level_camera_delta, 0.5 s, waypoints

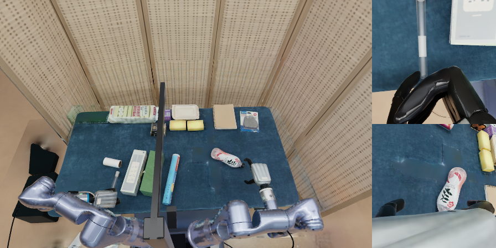R 317 1094 460, -54 75 38, 0 -45 89, 97, tips -12 76 137, -18 158 142, -26 78 89, -36 77 70, -51 83 61. L -385 1180 348, -12 98 15, 98 13 -13, 44, tips 23 87 121, 42 125 140, 37 73 85, 46 78 65, 62 74 56. Camera 1272, 0 82 57, 100 0 0

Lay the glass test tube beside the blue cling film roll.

L471531485496498501497
